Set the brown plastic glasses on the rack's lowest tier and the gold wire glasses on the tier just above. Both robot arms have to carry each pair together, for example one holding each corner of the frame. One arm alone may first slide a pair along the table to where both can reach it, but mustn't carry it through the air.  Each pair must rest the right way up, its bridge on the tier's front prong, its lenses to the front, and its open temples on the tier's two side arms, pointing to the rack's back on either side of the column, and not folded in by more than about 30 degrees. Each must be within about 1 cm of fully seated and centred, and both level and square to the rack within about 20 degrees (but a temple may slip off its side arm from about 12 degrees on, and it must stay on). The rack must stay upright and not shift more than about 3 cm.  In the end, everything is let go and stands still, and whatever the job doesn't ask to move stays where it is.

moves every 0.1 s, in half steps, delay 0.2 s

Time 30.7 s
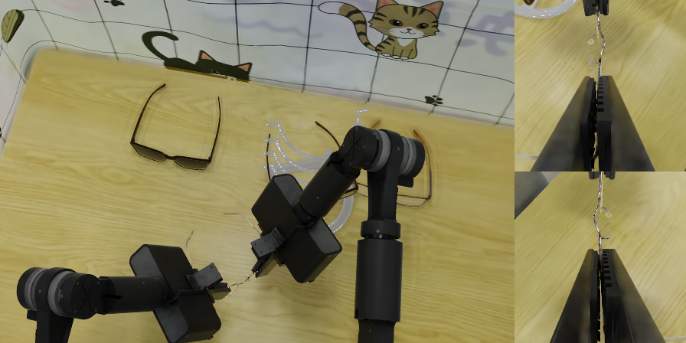C570 R505799317453579461452514586003e546760262 L491799310557581517547485413002e425765220

R632502485497526505500 L620492500502524498500
R626494487497528507500 L619484502504526497500
R614486491500528508500e570530471 L612474508505524495500e532508585
R577480507504524509500e554520483 L574468522509520496500e508516590
R547476519508518509500 L538468537516518499500
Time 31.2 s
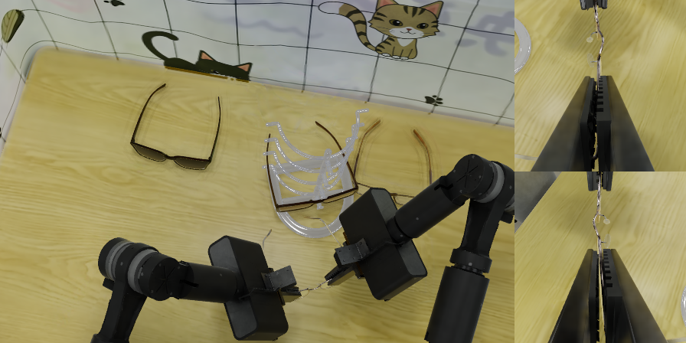C570 R534797314441575470470514594003e562769256 L519797309561579506528486405002e431767234

R513482544514512509500 L508480560518512500500
R491492567518508509500 L491488575518508500500e470522584
R485506579516506507500 L485504587518504500500e455524591
R487516586515504505500e521488532 L481520598521504502500
R489518578513500503500e529488533 L484524583515502501500
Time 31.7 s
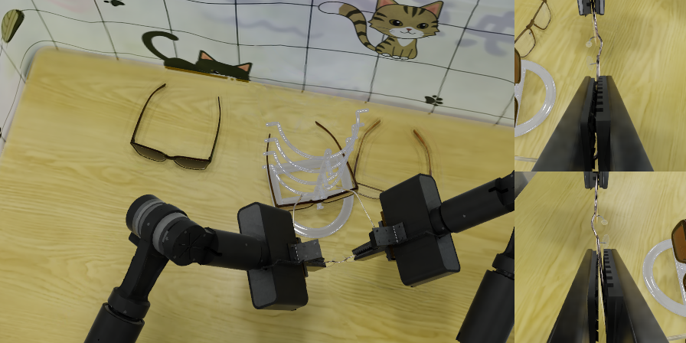C570 R541793325431572488482500598003e568770257 L526792322563577509517498401002e429771254

R495520564509498502500 L490524571510500500500
R494516552 L493518557506498501500e469506557
R492512542502498502500 L492514542e467506556
R495504524 L493508528
R499498504 L496502509
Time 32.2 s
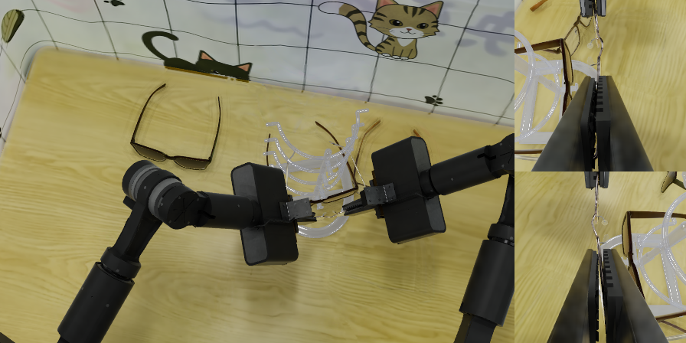C570 R539798343429571495483491598003e572767265 L523798340563576517516508402002e423773268

L500498502
hold
L500500500
R498498502500498500500 L499496504
R497496507498496498500 L496490509498498498500
R495494517496498499500 L495490517
R495494526496498499500 L497494523496498499500e486498542
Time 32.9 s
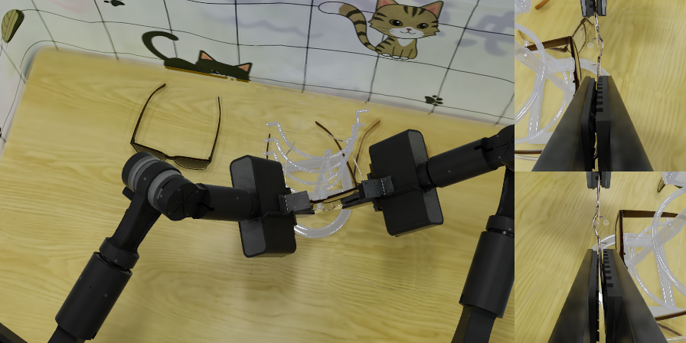C570 R538798345429571493482491598003e572765268 L523798342562576517516508402002e421773273

R495502527500498500500 L495502527498498500500e479498545
R494508530e517492515 L491512535505500503500
R494516522504500501500e518498507 L493518526506500501500
R499522515506500501500 L496522519506500501500
R500522510504500501500 L496522511505500503500
